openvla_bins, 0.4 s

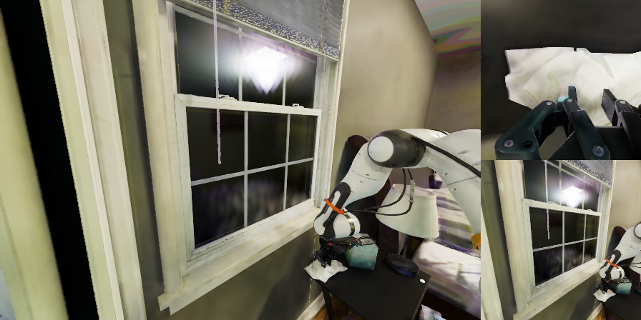R 429 526 840, 1 99 15, -91 7 -42, 35. Camera 706, 0 -98 -20

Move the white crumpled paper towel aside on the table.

128 137 130 128 129 128 1
